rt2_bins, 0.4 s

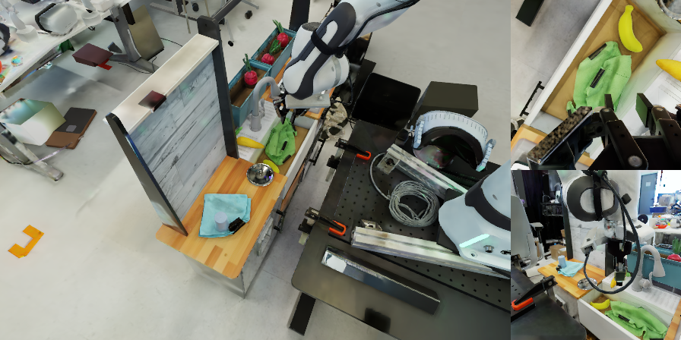R 562 -192 116, 9 6 -99, 78 62 10, 29. Camera 323 494 854, 27 -49 -83, -88 -48 0

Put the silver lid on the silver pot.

0 136 208 111 124 136 173 169
